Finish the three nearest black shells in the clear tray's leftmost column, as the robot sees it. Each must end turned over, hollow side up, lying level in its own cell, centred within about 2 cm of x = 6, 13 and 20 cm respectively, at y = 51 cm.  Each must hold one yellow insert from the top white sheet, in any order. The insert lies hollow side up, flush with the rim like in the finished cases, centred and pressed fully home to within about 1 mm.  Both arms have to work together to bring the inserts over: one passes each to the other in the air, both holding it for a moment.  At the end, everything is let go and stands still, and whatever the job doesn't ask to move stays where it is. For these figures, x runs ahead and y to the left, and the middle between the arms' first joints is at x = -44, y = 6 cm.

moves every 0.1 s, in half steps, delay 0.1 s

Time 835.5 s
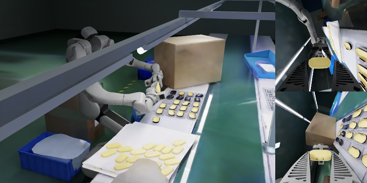C521 R534659692529499596528596492068e436645623 L531661700492495400527596493087e479633827

L502492482
L505490485
L504490488
L503490490
L501490491
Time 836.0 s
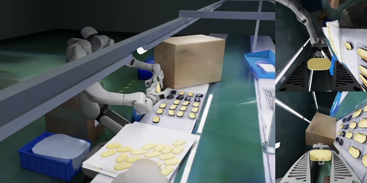C521 R534659692529499596528596492068e436645623 L531661697492496400528596494087e480634826

L500490489e511494496
L502490489e513492495
L509490495
L508490497
L508490497497500499480
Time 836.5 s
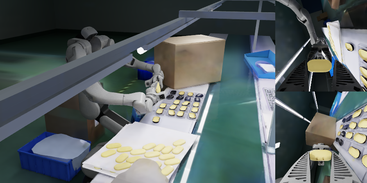C521 R534659692530499596528596492068e436645623 L531661695491496401527596493087e481634825

L506492498497500499480
L506498500500500500490
L506498500500498500491
L506498500500498500491
L504498500
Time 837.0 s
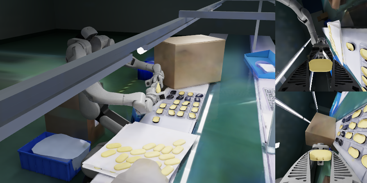C521 R534659692530499595528596492068e436645623 L531660695490495401527596493077e482633825

L504498499
L506498500
L506498500
L504498500
L504498500
L506498498
L506498500
L504498500
L504498500
L504498499
L504498499
L504498500
L504498500500500500514
L504498499500500500510
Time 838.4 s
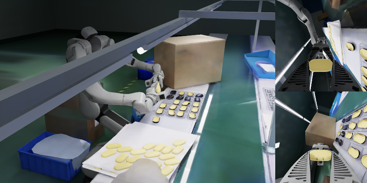C521 R534659692530499595528596492068e436645623 L531660695491495401527596493078e482633825

L504498499499500498506
hold
hold
hold
hold
